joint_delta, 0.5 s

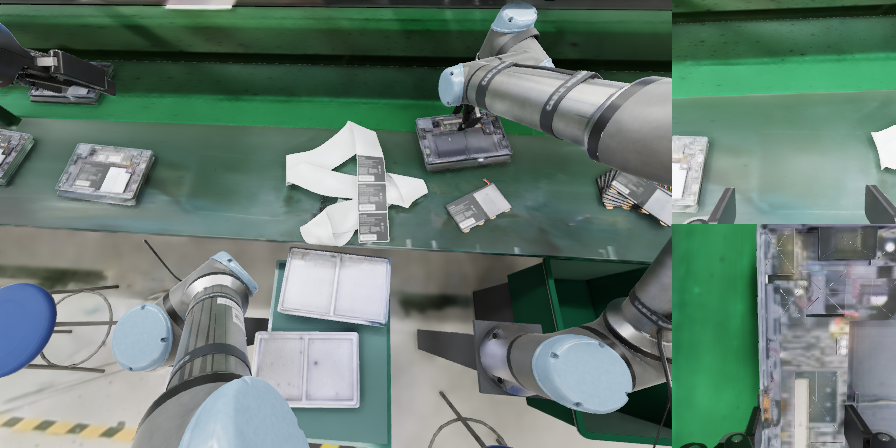R joints -72 -124 -90 -56 90 97, 671 -303 36, 0 0 -100, -98 -19 0, 58. L joints -45 -53 -110 -87 70 43, 370 441 431, 48 0 -88, -2 -100 -1, 87. Camera 51 15 753, 33 6 -94, 7 -100 -4

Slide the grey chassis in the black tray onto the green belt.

R500504502498499501459
